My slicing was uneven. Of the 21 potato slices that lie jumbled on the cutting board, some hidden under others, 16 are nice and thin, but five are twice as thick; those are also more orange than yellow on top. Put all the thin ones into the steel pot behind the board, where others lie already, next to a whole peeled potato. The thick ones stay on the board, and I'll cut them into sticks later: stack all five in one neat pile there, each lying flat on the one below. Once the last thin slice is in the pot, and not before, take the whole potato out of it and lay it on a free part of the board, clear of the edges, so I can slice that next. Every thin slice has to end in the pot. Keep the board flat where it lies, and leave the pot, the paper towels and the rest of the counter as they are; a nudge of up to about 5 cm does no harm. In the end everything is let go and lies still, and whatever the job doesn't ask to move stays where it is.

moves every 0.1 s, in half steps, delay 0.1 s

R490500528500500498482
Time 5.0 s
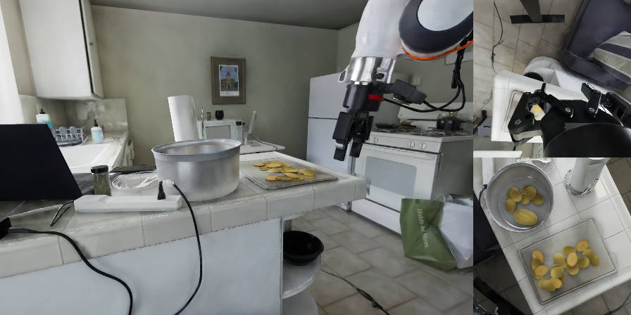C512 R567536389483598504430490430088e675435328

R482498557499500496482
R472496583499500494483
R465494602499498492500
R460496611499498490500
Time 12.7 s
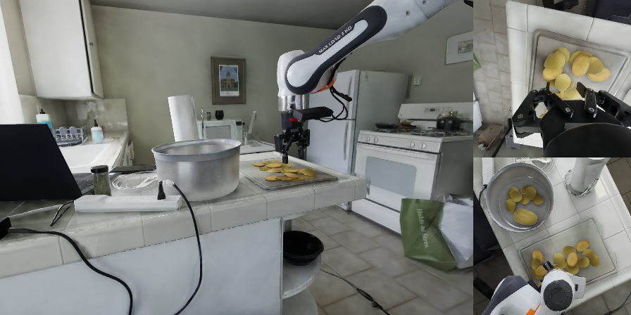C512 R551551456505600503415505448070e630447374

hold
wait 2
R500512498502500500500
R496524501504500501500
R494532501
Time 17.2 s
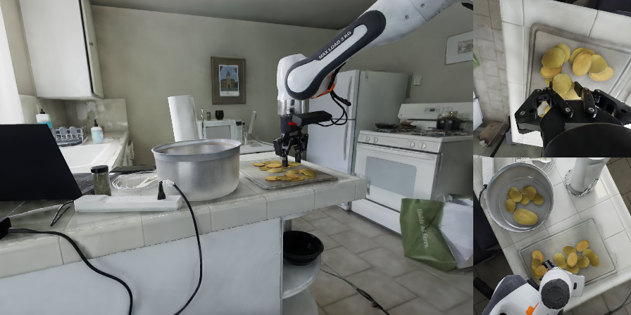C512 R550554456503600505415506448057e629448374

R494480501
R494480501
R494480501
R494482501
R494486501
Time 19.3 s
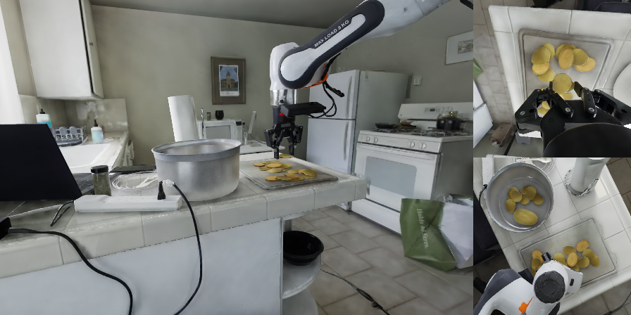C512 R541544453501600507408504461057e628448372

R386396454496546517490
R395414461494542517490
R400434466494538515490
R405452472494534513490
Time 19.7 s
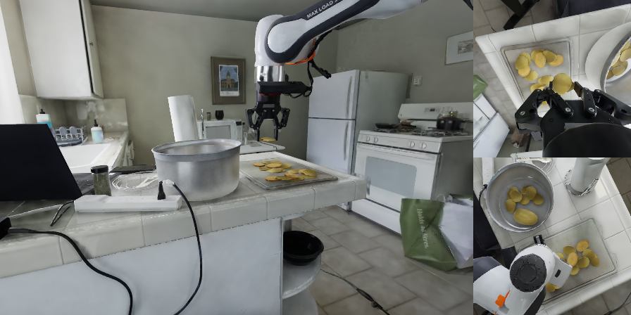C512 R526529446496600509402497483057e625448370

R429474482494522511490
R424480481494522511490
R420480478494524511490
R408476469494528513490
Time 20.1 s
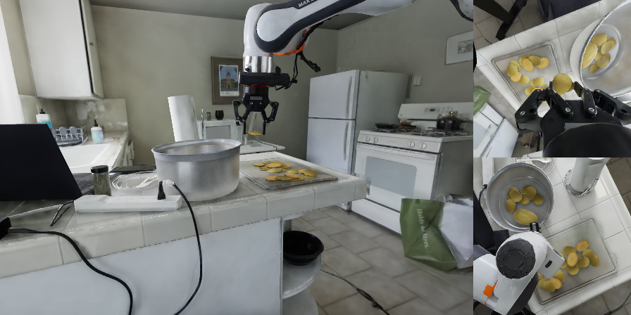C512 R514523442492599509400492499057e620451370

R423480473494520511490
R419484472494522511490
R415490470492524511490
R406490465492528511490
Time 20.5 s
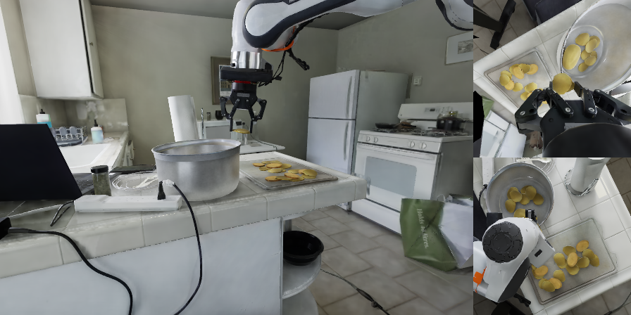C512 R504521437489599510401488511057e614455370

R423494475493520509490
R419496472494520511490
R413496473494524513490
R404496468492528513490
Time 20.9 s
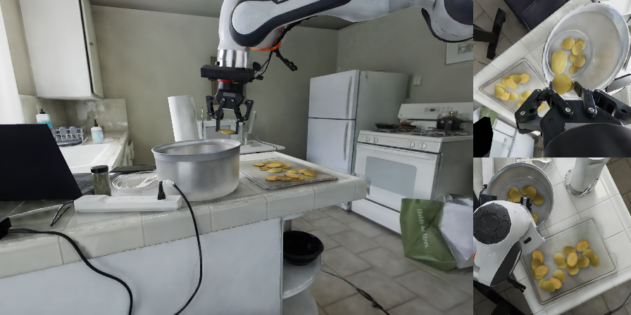C512 R495521433487599510404485522057e609460370

R423496473494520511490
R421506473494520515490
R417514472497522519490
R413518471497524521490
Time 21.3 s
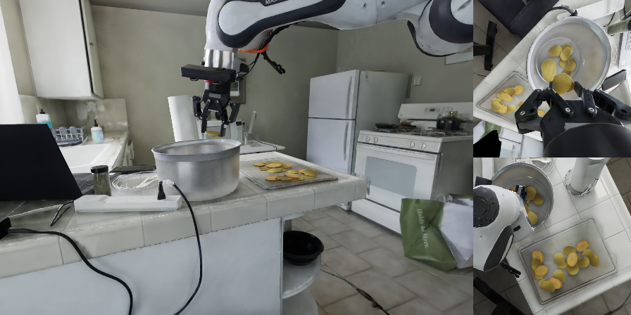C512 R484522428483598510408481534057e603466370

R415536470495526521490
R421552471493528519490
R426566477492530517490
R441576485492524513490
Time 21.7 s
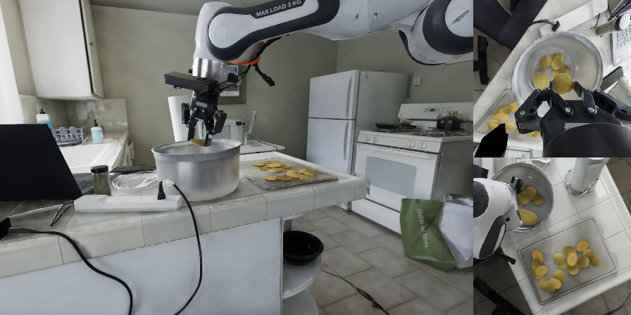C512 R474529423478597511415475547057e599471368

R452582489493520509490
R462580491493514505490
R469556497495510505490
R471544496497506507490
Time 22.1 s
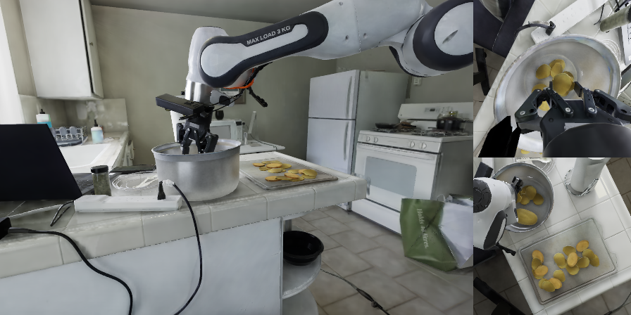C512 R470544421478597510421477557057e595477368

R473536496497504507490
R475532496499502506490
R477528495499500506490
R477524497499500506490
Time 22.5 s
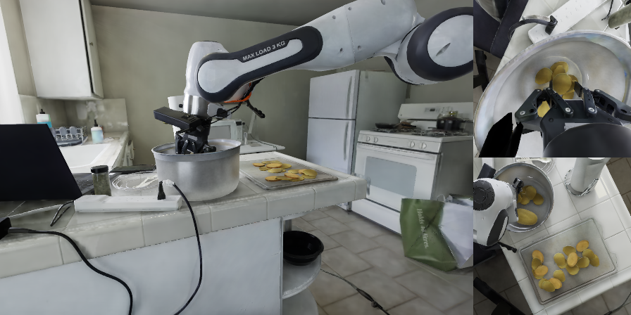C512 R468550420479597510422477558057e594480368

R479520497499500506490
R482516499499500506490
R482514499499500506490
R482510499499502506490
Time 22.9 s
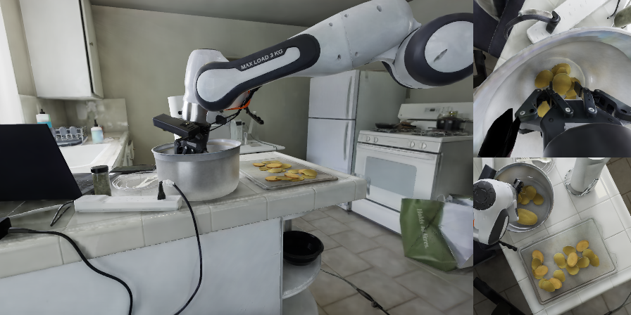C512 R468554420479597510422477558057e593482368

R482510499499502508490
R482512499499500508490
R484508498499500506490
R488506498499500506514
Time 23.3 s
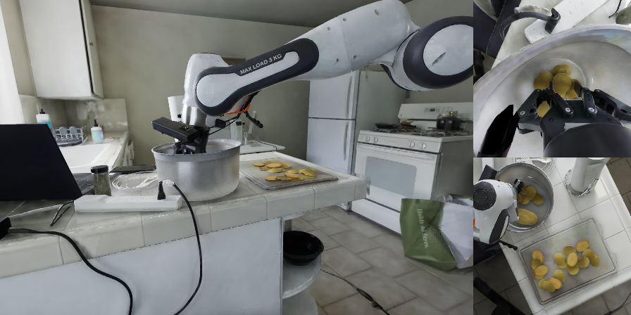C512 R467556420478597510422476558057e592483368

R488500498499500506512
R488498498499500506512
R490496498499500504505
R490496498
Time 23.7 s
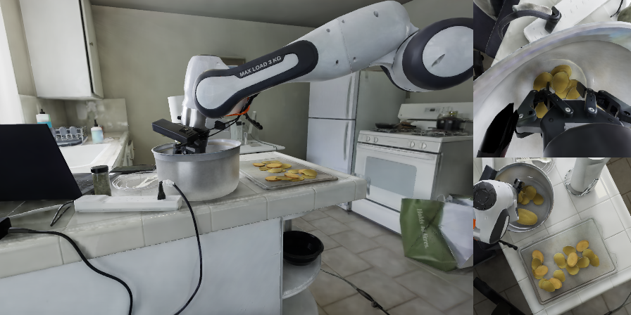C512 R466557420478597510422476558069e592483368

R492498499
R494498499
R496500501
hold
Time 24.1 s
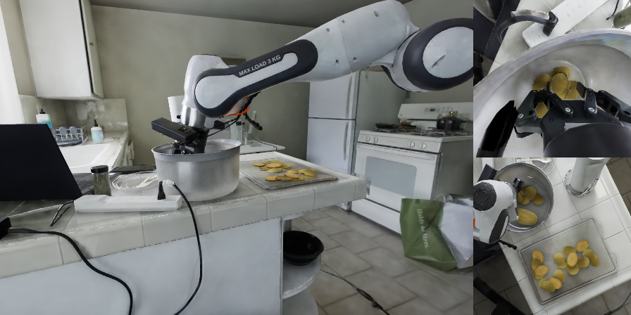C512 R465556419476597510423475559069e592483368

hold
hold
hold
hold
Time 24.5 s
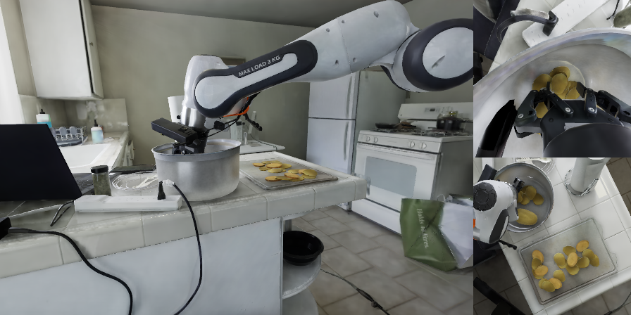C512 R465557419476597510423475558069e592483368

hold
hold
R509456507
R520412513
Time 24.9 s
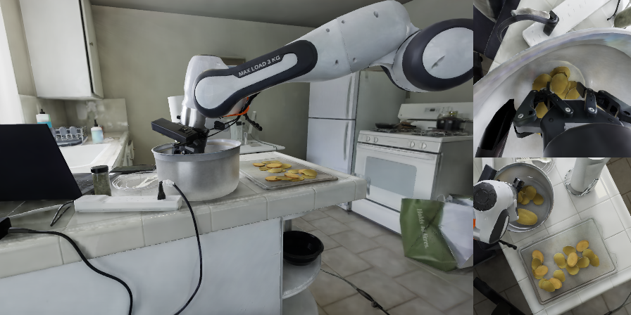C512 R465556419476597510422475558069e592482368

R535376517500498498500
R551354515499494494500
R571354516499490492500
R586364518499488490500
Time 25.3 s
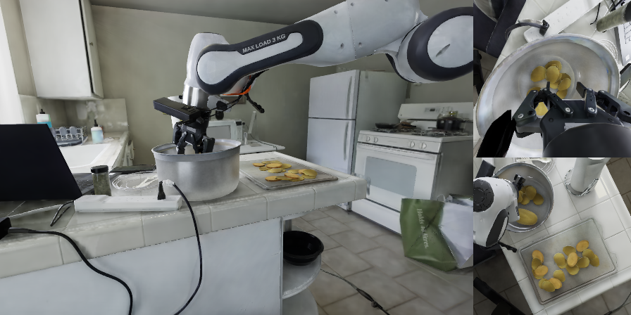C512 R468537423475596511421473555069e595477368

R598400520499488490500
R606434519498490488500
R611460514498492488500
R619482509498492488500
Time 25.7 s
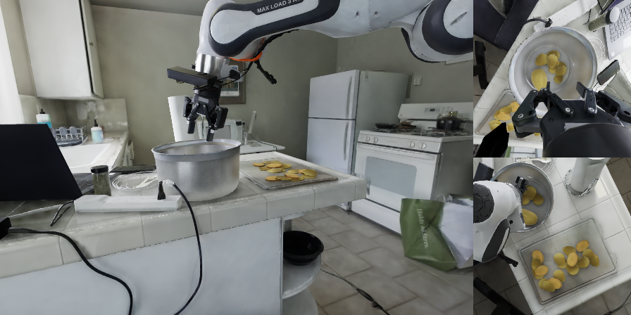C512 R478522428476596511417474550069e602467368

R624492506498492488500
R626496505499490490500
R626500505499490490500
R628500505501490492500
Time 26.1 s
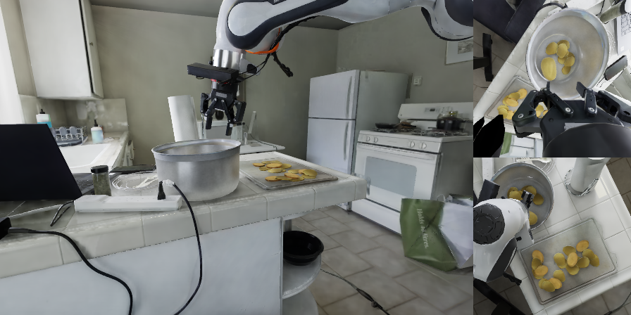C512 R491521432480597510415477547069e610458368

R626502503501490492500
R626504503501490494500
R626504503501490494500
R624504502501490494500
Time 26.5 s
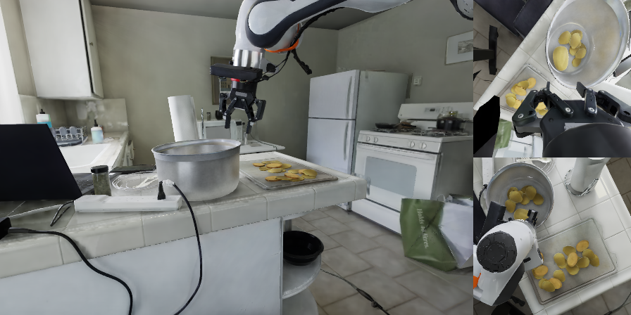C512 R505521436482598510412480542069e619450366

R624510502501490494500
R621516500503490493500
R619522500503490493500
R617530499503490493500
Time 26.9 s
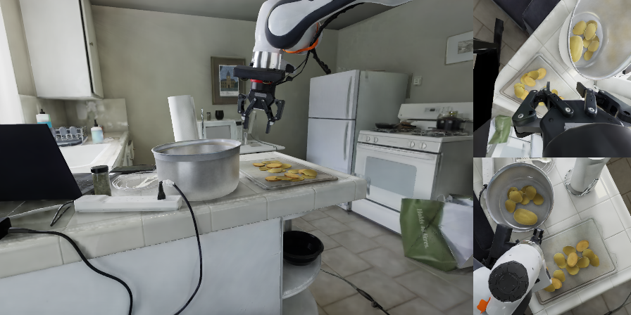C512 R522523440484598509409482537069e628444364

R615538499503490491500
R613542497503490491500
R609548498503490491500
R605554497505488493500
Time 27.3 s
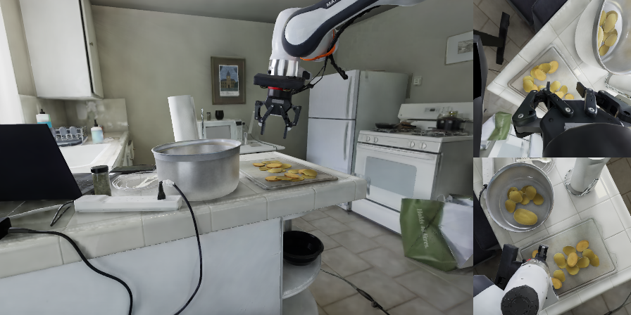C512 R533528442486599508407484534069e634441362

R600556495505488493500
R600560495505488493500
R600560493505488491500
R596558494505488491500
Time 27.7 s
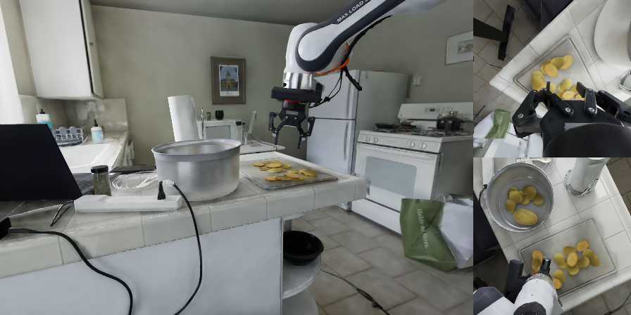C512 R545537445488599508405486529069e638439362

R575540491505490493500
R567532488505492493500
R561526487505492493500
R557524488505492493500
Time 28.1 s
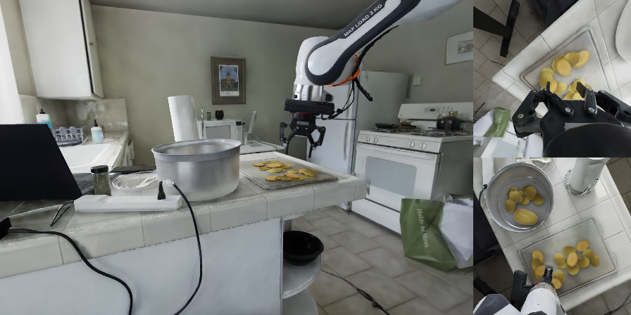C512 R554545446490599508404488526069e640439362

R555520488505492495500
R551516488505494495500
R547512487503494495500
R542510486503494495500
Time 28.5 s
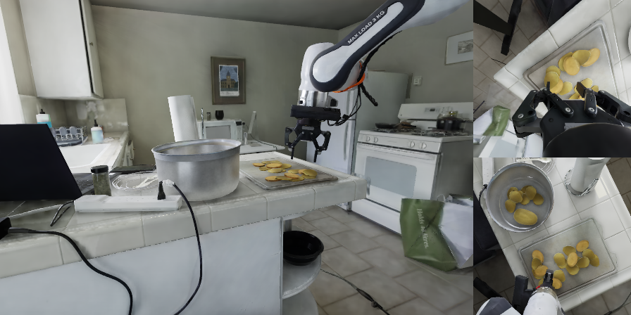C512 R558548447490599508404488524069e641439362

R540508486503496495500
R536506485504496497500
R536506485504496497500
R536506485504496497500
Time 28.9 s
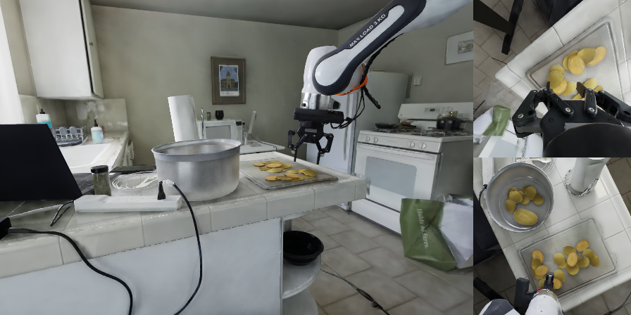C512 R560550448491599508404489524069e641438362

R534504483
R530500481
R526498482
R524496482
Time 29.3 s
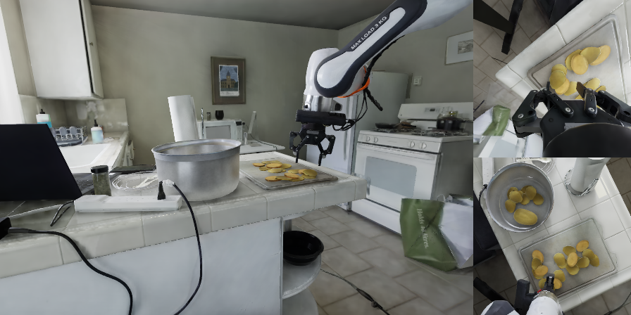C512 R561552448490599509404489524069e642438362

R524496482
R522496483
R516496485
R507496491
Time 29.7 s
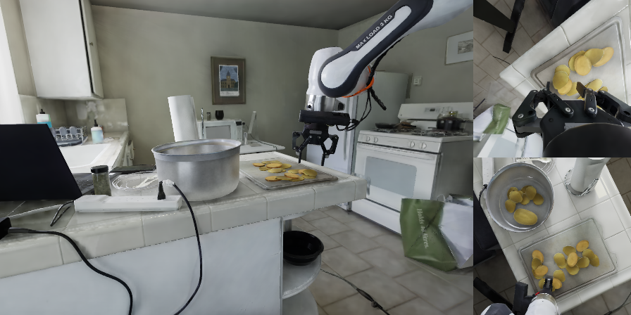C512 R564551446491599510403489522069e644437361

hold
hold
R497504505
R497504505
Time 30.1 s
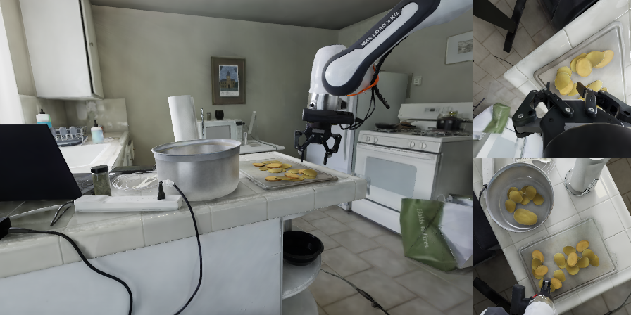C512 R565550445491599510403489521069e645437360

R497504505
R497504505
R497504505
R497504505
R497504505
R495504505
R495502505
